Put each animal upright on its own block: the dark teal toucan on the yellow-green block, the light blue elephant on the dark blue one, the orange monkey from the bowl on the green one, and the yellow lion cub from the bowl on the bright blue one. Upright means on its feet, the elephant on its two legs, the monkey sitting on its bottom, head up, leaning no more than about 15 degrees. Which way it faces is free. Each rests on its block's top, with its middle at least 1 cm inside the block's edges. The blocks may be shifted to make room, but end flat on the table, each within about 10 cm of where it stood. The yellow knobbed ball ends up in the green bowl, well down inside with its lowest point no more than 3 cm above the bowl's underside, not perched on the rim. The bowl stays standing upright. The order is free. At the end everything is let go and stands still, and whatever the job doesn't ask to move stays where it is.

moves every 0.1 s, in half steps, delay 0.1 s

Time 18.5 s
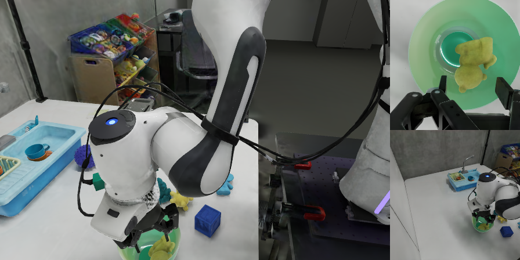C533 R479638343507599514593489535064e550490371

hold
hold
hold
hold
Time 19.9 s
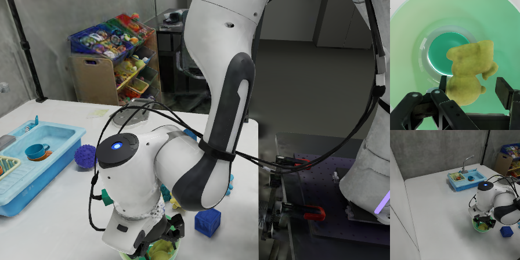C533 R483651345511598514592484536064e545497372

R485518502504496509500
R485510502504498509500
R487506501504498509500
R487506501502498509500
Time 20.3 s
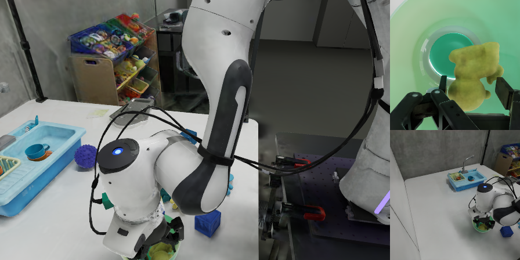C533 R482652345511598514592485537064e544499371

R489508503502498507500
R493506502502500507500
R496506501
R498502499501500502460
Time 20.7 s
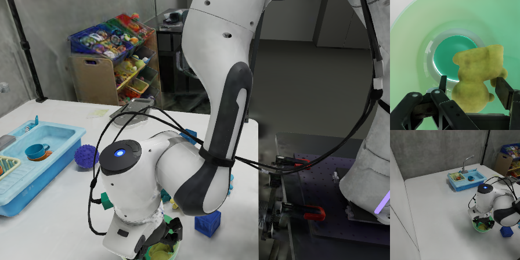C533 R481653345508599515592487537063e543499370

R502500501500500500460
R502498501500500500460
R501498502500500500460
R501498502500500500460
